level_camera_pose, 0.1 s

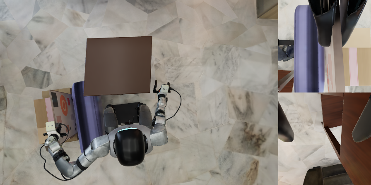R 237 1352 165, 9 44 89, -99 -5 13, 78. L -408 1224 -124, -10 90 43, -98 -2 -19, 7. Camera 2010, 6 100 7, 100 -6 0
R559838291509544589401495513078 L398806219490590543402498481007

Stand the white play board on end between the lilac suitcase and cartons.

L399809220490590543401497483000
